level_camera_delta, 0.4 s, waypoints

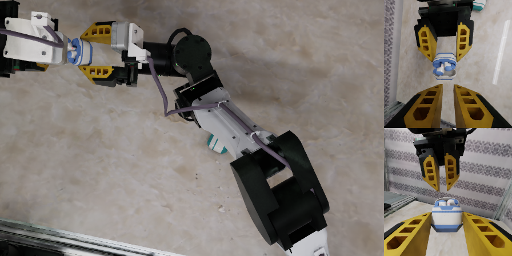R -177 575 265, -99 -17 1, 4 -18 98, 44. L -231 538 252, 41 89 21, -6 26 -96, 13. Camera 769, 0 97 23, 100 0 0

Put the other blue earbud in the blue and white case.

R496501496501500500456 L492510502490509457501
